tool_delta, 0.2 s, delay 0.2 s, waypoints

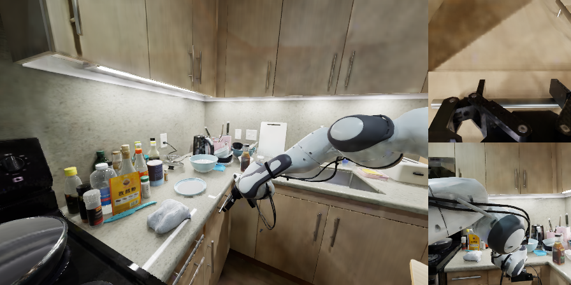R 85 541 724, -46 86 21, -41 1 -91, 87. Camera 434, 1 21 98, 100 -3 0

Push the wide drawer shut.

R491496506499499501501
